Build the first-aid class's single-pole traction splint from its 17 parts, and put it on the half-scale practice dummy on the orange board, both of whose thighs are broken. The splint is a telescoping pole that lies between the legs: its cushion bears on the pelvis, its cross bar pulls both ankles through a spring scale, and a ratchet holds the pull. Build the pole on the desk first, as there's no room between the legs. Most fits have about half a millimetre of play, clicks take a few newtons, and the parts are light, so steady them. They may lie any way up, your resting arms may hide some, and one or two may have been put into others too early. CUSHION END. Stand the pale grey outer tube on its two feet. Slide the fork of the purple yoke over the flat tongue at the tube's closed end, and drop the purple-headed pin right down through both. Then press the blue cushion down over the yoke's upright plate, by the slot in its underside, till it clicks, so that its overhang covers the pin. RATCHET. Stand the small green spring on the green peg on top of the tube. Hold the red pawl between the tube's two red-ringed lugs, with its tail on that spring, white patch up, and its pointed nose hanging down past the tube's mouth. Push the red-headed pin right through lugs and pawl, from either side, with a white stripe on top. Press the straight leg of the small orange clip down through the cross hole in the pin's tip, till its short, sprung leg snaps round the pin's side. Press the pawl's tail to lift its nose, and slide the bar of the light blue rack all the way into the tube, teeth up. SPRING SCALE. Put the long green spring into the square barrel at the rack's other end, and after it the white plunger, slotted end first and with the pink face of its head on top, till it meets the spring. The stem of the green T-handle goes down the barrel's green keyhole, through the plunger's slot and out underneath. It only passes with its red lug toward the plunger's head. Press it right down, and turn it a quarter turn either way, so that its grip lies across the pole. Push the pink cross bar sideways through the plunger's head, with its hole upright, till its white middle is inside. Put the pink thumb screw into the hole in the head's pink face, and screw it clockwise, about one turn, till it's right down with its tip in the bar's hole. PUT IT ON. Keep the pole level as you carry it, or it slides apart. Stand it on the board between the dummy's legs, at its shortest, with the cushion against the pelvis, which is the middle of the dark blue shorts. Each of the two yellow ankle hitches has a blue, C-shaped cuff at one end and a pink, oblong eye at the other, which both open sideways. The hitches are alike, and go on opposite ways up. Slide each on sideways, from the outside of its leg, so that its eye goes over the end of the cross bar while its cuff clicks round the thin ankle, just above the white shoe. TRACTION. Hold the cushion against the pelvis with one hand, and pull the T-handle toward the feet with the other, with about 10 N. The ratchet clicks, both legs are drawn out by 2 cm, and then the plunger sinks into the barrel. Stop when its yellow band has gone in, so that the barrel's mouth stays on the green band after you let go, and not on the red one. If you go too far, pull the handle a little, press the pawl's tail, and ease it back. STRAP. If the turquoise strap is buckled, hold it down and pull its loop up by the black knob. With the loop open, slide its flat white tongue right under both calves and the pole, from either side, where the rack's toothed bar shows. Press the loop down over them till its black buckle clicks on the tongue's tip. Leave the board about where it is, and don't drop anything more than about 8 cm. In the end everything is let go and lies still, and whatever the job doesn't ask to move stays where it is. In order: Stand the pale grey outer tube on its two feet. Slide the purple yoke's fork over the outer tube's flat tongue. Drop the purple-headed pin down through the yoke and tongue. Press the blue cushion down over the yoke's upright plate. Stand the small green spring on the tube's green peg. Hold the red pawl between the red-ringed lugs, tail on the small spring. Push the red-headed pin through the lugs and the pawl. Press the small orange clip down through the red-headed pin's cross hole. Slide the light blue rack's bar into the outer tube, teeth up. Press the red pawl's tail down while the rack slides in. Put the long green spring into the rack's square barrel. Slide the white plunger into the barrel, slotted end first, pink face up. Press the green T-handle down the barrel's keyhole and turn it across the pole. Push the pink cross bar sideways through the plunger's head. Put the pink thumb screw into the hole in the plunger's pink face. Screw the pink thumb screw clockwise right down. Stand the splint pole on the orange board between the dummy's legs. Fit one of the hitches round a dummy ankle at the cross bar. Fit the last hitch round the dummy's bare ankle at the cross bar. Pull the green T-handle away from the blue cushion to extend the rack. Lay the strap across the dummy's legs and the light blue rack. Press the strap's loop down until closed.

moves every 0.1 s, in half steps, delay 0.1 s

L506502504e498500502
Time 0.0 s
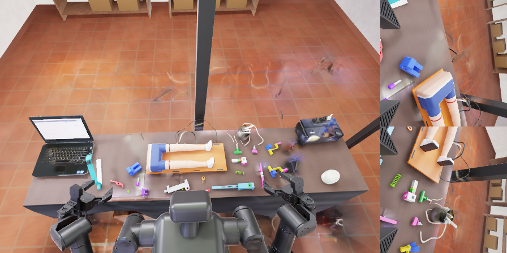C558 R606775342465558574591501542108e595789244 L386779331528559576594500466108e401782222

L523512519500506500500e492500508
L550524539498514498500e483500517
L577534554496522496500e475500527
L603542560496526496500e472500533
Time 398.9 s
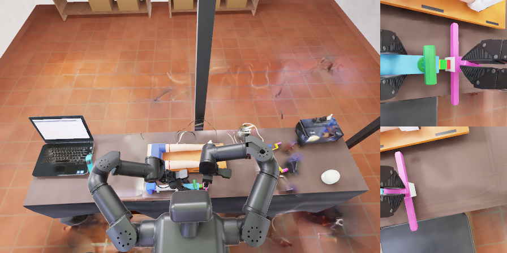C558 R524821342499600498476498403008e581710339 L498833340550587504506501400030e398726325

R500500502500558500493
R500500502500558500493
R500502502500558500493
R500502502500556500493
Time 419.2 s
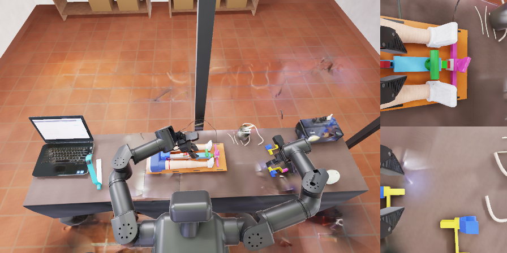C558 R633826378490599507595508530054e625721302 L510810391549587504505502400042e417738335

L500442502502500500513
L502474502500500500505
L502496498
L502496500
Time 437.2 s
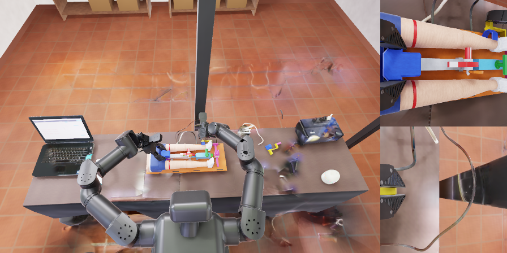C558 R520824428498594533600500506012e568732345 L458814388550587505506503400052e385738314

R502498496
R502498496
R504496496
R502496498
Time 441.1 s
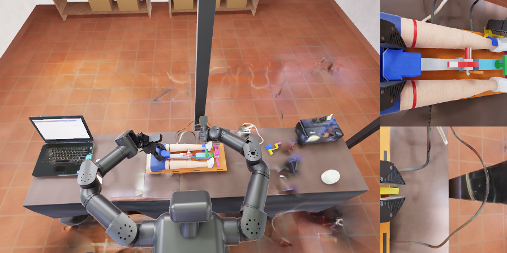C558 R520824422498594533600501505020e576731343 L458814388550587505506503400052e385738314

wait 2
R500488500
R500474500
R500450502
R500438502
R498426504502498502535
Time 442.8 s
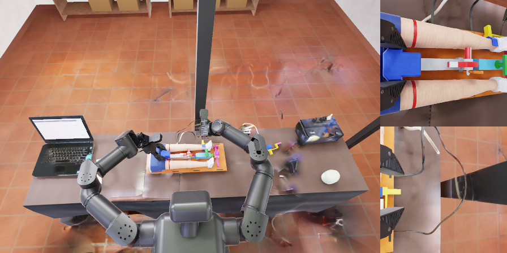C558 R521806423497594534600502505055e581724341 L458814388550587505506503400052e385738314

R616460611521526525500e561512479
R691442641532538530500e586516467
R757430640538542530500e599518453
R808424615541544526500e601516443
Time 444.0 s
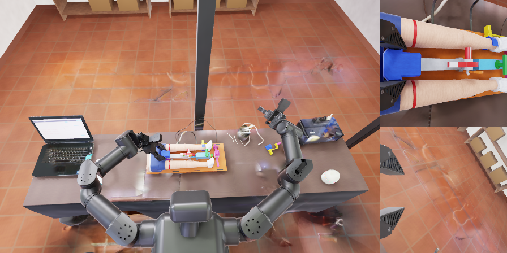C558 R625780456501564577587537468055e612729323 L458814388550587505506503400052e385738314

R492500502
R494498502
R496498502
R496498502
R496498502
hold
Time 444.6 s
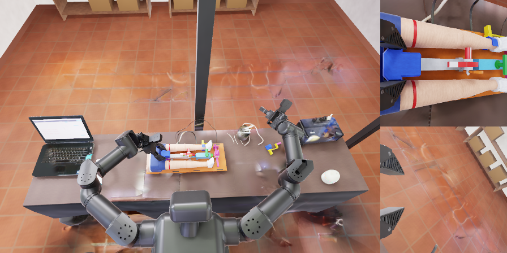C558 R624780456501564577587538468055e612729322 L458814388550587505506503400052e385738314

hold
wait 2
R504504498500498498500e502502496
R513518491502494494500e511508489
R525540477503488490500e521516477
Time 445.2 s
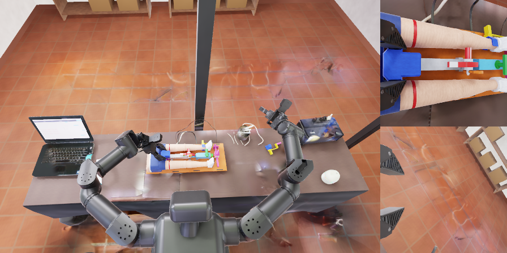C558 R623780457499563578588537471055e613730321 L458814388550587505506503400052e385738314

R540564458501482488500e528524465
R547576442499476484500e534526458
R550584425495472482500e537524448
R547588408493466480500e539522440
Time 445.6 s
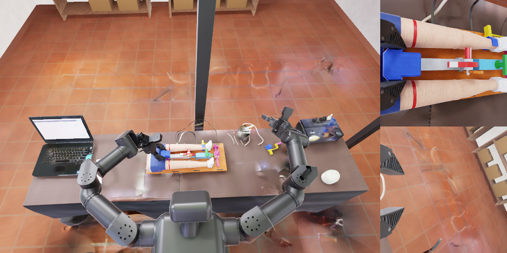C558 R631793446492563577596527488055e619734313 L458814388550587505506503400052e385738314

R544590392489462479500e540516434
R541588376485462481500e536510432
R537580368481462483500e534502434
R535572366479462483500e527496439
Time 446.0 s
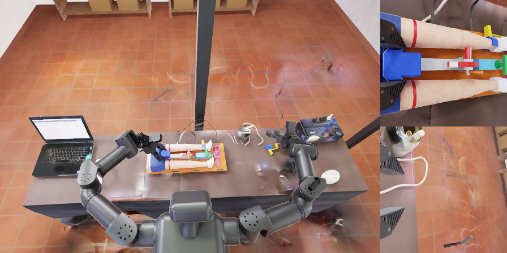C558 R637810423480572567598514515055e626736301 L458814388550587505506503400052e385738314

R531560372479466485500e523492445
R526546385479472489500e516488455
R521532411482480491500e512490467
R515520445488488493500e507494480
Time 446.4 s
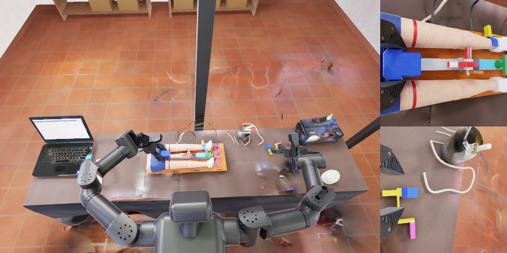C558 R642819401474582551594509533055e629735293 L458814388550587505506503400052e385738314

R505510474494494498500e503498490
R502502494
R502502498
R502502498
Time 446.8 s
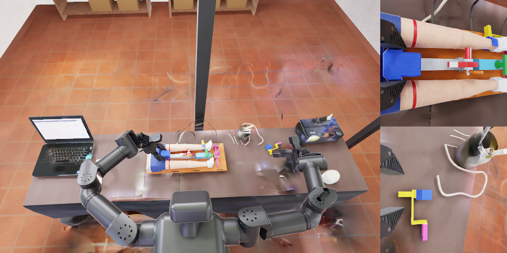C558 R643820398473583549593509535055e630734291 L458814388550587505506503400052e385738314

R500504498
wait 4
R500502500e500500498
R500508502e500506500
R498516504e498512502
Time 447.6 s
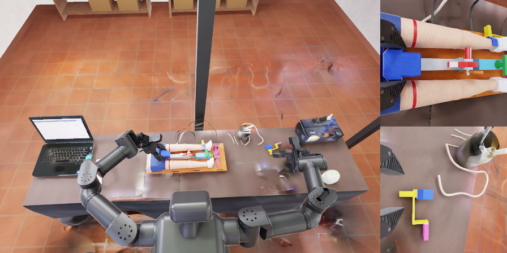C558 R643821398473583549593509536055e630735291 L458814388550587505506503400052e385738314

R500524500e498518500
R502526496e498518498
R502520492e500514496
R500510494e500506496
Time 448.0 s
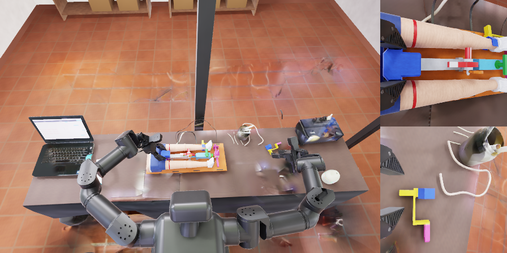C558 R643825398474583549593509535055e629737292 L458814388550587505506503400052e385738314

R500504498
hold
hold
hold
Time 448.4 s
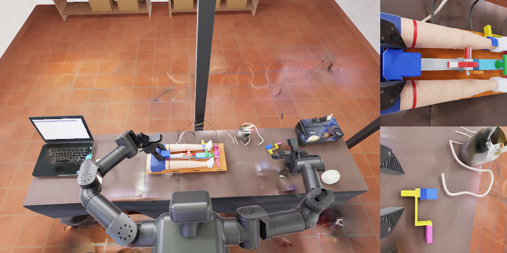C558 R643825398474583548593509535055e629738292 L458814388550587505506503400052e385738314

hold
R502506508500502500470
R501514514500502500470
R495522518500502500476
R493522518500502500491
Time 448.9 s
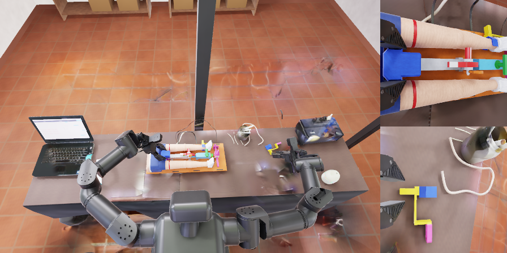C558 R643828400474584549593509535027e628740294 L458814388550587505506503400052e385738314

R493514512
R495514512
R495518512
R491516510
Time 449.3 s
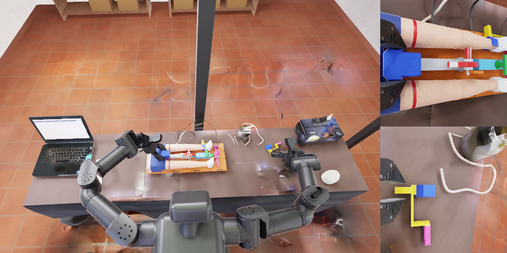C558 R642832402475584549594509534025e627743296 L458814388550587505506503400052e385738314

R496510508
R500508506
R498506506
R498504502
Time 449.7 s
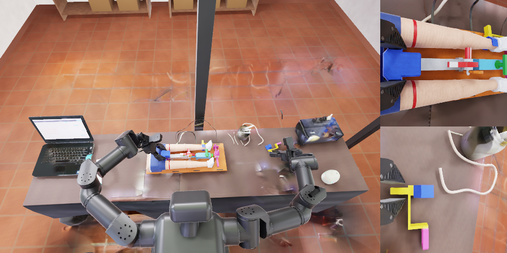C558 R641834403475584549594509534025e626745298 L458814388550587505506503400052e385738314

R498502502500500500484
R500500500500500500484
R500500500500500500488
hold
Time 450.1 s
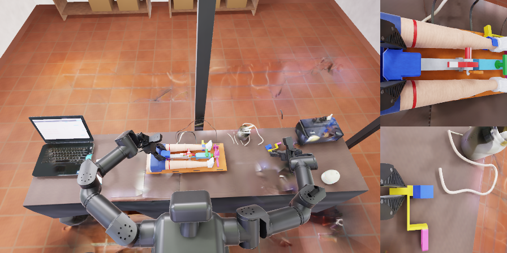C558 R641834404474583549594509534012e626745298 L458814388550587505506503400052e385738314

hold
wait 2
R500500500500500500493
R500500500500500500493
R500500500500500500494
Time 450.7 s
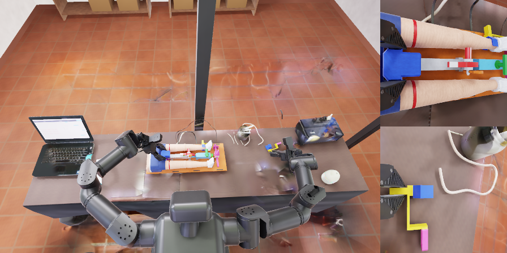C558 R641834404474583549594509534012e626745298 L458814388550587505506503400052e385738314

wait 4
R500496500
R500490500
R500476498
R500464498
R503452488
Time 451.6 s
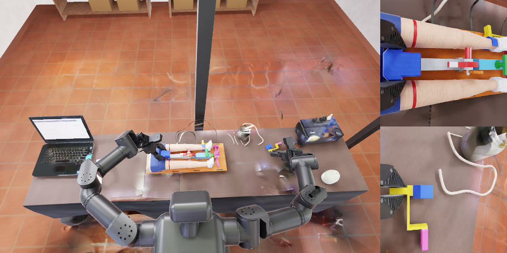C558 R641831403474584548594509534012e627743296 L458814388550587505506503400052e385738314

R501446478
R503466482
R502488494
R496500500
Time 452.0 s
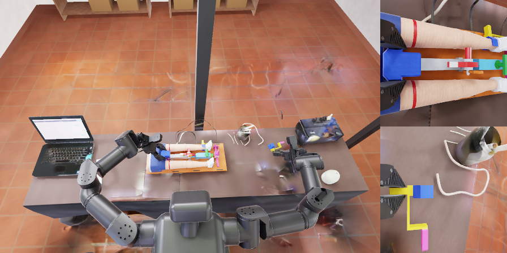C558 R641824400475584549594509534012e629738292 L458814388550587505506503400052e385738314

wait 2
R494498504e500498498
R481488511504500498490e502492496
R461478518506502496490e505482490
R445468515506502496490e507476484
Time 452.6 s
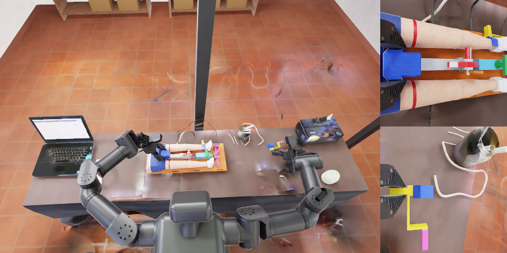C558 R638822402476583551594507533012e630736291 L458814388550587505506503400052e385738314

R429466508506502496490e509472478
R420470494504504498490e510470472
R411478471500506498490e510470466
R409486451496506498490e508474460
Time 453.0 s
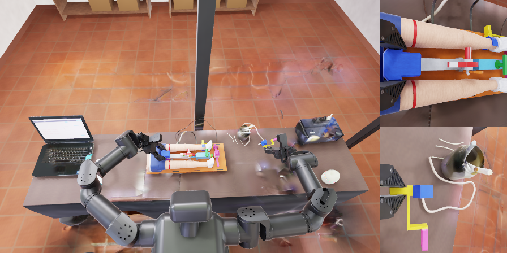C558 R623816401481582554596504528012e631731286 L458814388550587505506503400052e385738314

R404494431492506500490e508480458
R404500419490506499490e507488454
R409502413490504499490e506496456
R415502413490502501490e504500458
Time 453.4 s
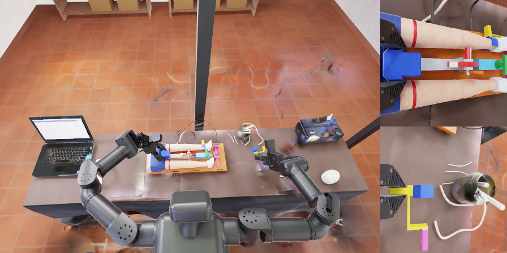C558 R604817385485586549597504523012e633728278 L458814388550587505506503400052e385738314

R426502420490500501490e502502464
R443502437492500500490e501502474
R466500462e501502484
R485498485e500500492
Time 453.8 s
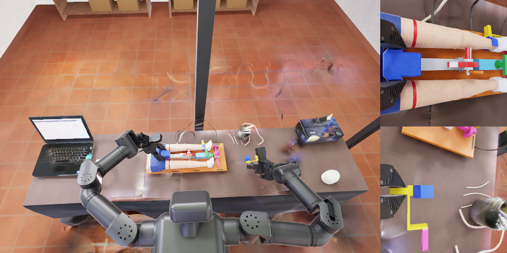C558 R593818372485588544597506523012e633728273 L458814388550587505506503400052e385738314

R498498496
hold
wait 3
R481496509502500504490e500502506
R434482528507498510490e499508526
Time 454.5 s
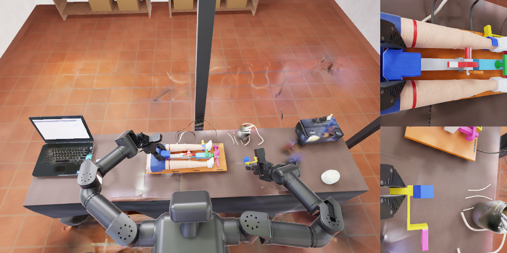C558 R592817372484588545597506522012e633728274 L458814388550587505506503400052e385738314

R369462549511496517490e495514552
R315440556515494525490e490516578
R281422548512492529490e483512595
R276416522507494526490e472502611
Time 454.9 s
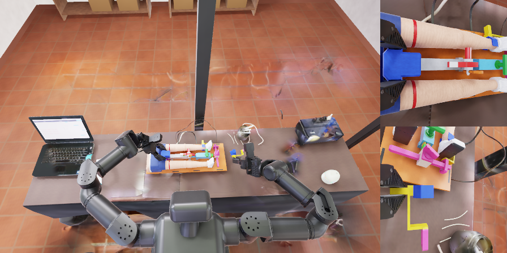C558 R559806383470580551595520524012e631729287 L458814388550587505506503400052e385738314

R284418492499498520490e461484618
R316434460491500510490e450462617
R357456434484502497490e440446611
R409482415479506483490e433434596
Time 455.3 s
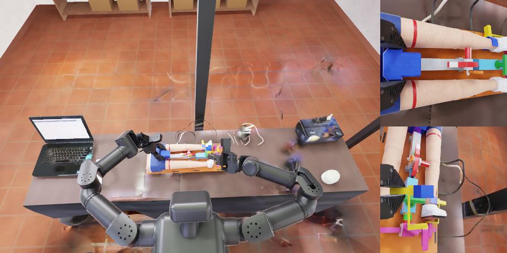C558 R523794376465581547594529519012e622724308 L458814388550587505506503400052e385738314

R457502410480508471490e429428582
R499512414482510463490e432426562
R526514427484512463490e439434545
R535510446490510469490e454446528
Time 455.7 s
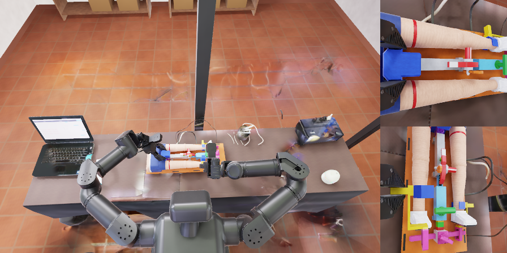C558 R521796359489593536599509507012e610713321 L458814388550587505506503400052e385738314

R528506469495506480490e471466514
R513502489499502490490e488484505
hold
hold
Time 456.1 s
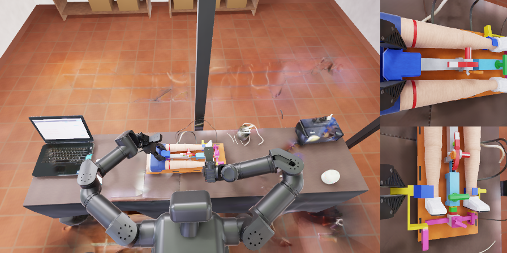C558 R524796355498594534600500504012e605708325 L458814388550587505506503400052e385738314

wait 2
R498536504e489508513
R498612508498502500490e462530542
R504674494e439552561
R513656481496498496490e445552549
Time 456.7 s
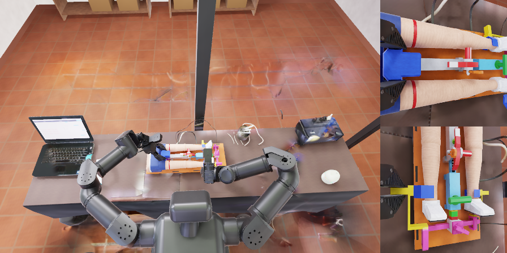C558 R522814358497593536600502503012e600711329 L458814388550587505506503400052e385738314

R513580479496496496490e473530523
R507524490
hold
hold
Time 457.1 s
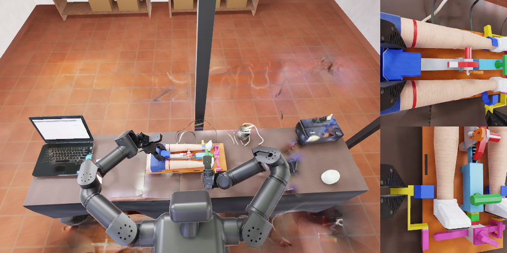C558 R524824355498594534600500505012e595716334 L458814388550587505506503400052e385738314

hold
R500500502
R500500504
R500500506
R500498506
R500498506
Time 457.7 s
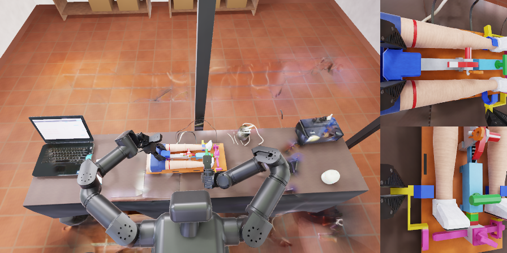C558 R524824356498594534600500505012e595715334 L458814388550587505506503400052e385738314

R500496508
R500496506
R500496508
R500498506498500500490
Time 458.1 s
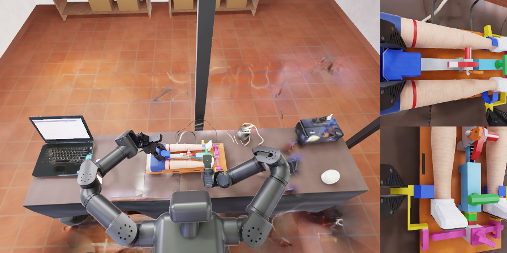C558 R524824357498594534600500505012e595715334 L458814388550587505506503400052e385738314

R500498508
R497496510
R498496508
R498496506
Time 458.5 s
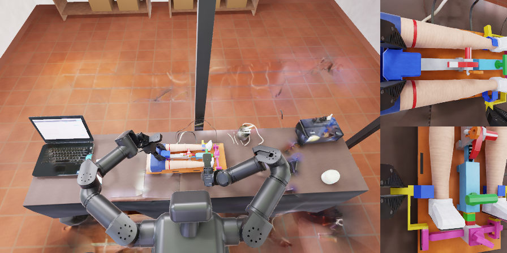C558 R524824358499594533600500505012e595715334 L458814388550587505506503400052e385738314

R500496506
R500498506
R500498508
R498498506
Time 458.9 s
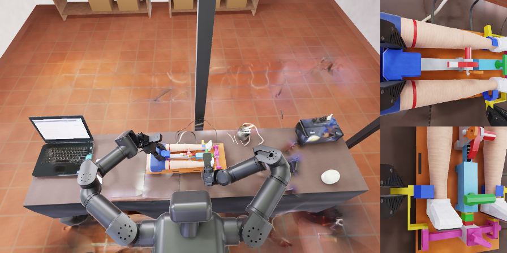C558 R524824359499594533600500505012e596714334 L458814388550587505506503400052e385738314

R498496508
R498498506
R498498508
R498498506
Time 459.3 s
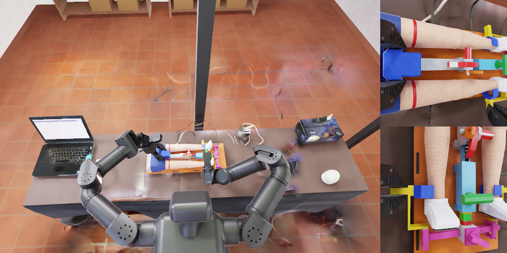C558 R524824360499594533600500505012e595714334 L458814388550587505506503400052e385738314

R498498506
R498498506
R498498506
R498498506
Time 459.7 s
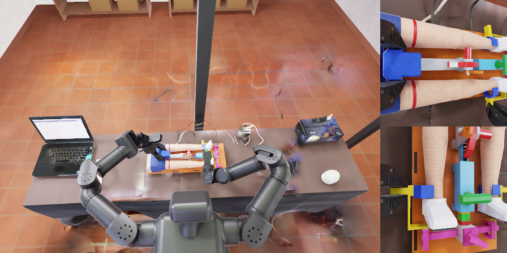C558 R524824361499594533600500505012e595714334 L458814388550587505506503400052e385738314

R498498506
R498496508
R498496508
R498498506
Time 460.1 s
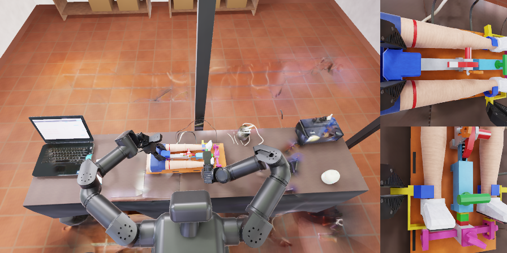C558 R524824362499594533600500505012e595714334 L458814388550587505506503400052e385738314

R498498504
R498498506
R498498508
R498498508
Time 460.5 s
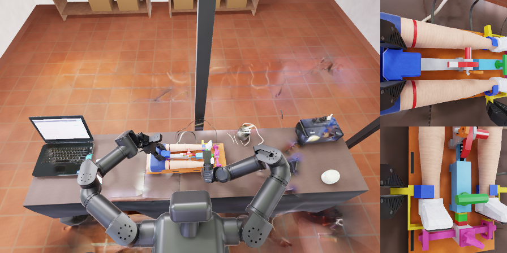C558 R524824362499594533600500505012e595714334 L458814388550587505506503400052e385738314

R498498506
R498498508
R498498508
R500498508
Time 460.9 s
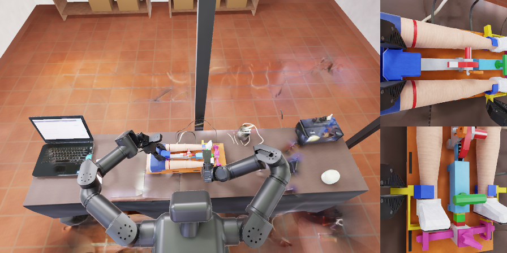C558 R524824363499594533600500505012e595714334 L458814388550587505506503400052e385738314

R500498508
R498498508
R498498506
R498498504
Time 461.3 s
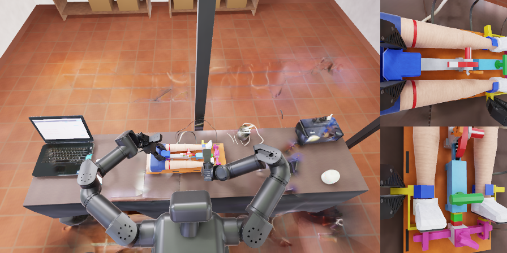C558 R524824365499594533600500505012e595714334 L458814388550587505506503400052e385738314

R498498506
R498498506
R498498504
R498498504
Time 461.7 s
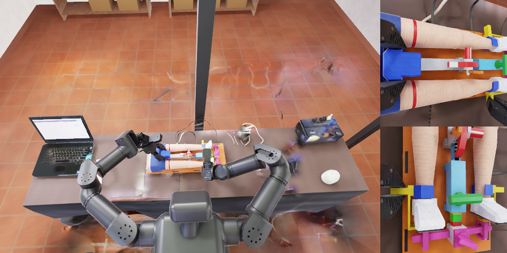C558 R524824365499594533600500505012e595714334 L458814388550587505506503400052e385738314

R498498504
R498498504
R498498504
R498498504
R498498504
R498498504
R498498504500500502514
R498498504500500502509
R500498504500502500507
hold
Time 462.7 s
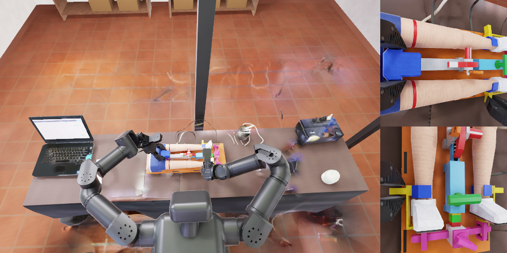C558 R524823366498594533600500505020e595713334 L458814388550587505506503400052e385738314

hold
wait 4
R500486496
R500472492
R501448488
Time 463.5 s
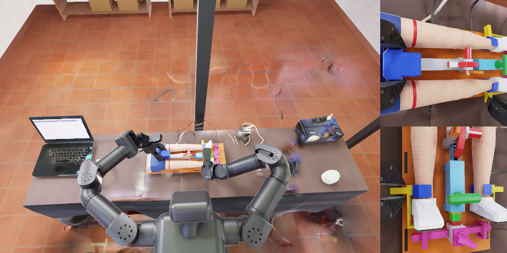C558 R524821365499595532600500504020e596712333 L458814388550587505506503400052e385738314

R501432484
R499418490502498502535
R498412496502498502535
R498442504502500502527
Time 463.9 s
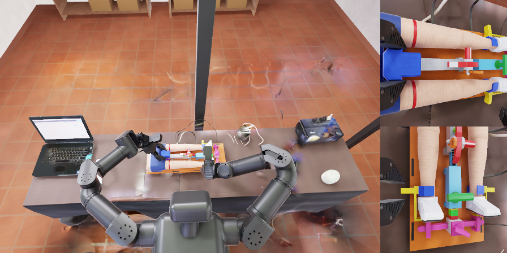C558 R525807361499595532600500505044e600707329 L458814388550587505506503400052e385738314

R496476506504500502511
hold
hold
hold
